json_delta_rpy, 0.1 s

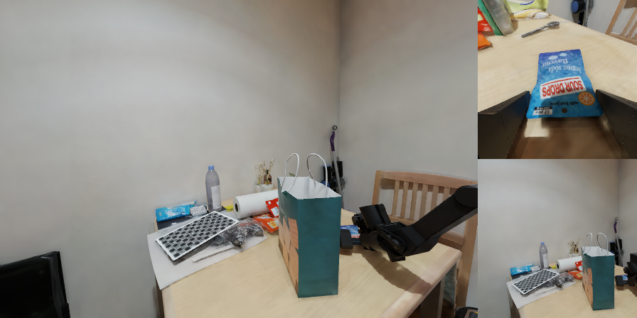R 509 -287 14, 61 -61 -51, -71 -71 -1, 86. Camera 257 411 434, 81 -57 -15, -58 -81 -6

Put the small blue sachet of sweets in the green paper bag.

{"arm": {"position": {"x": -1.5, "y": 1.4, "z": -0.8}}}
